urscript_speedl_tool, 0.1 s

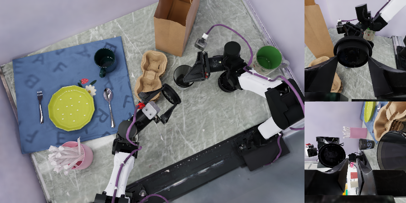R 119 1125 337, -99 11 -11, 9 99 11, 22. L 45 1063 246, 74 -9 67, 67 -1 -74, 73. Camera 1309, -1 98 21, 100 1 0

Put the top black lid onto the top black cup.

speedl(in_tool([-0.004, -0.004, -0.021, -0.51, -0.02, -0.49]), a=5) # right
rq_move(190) # right
speedl(in_tool([-0.026, -0.006, -0.084, 0.24, -0.63, -0.17]), a=5) # left
rq_move(49) # left
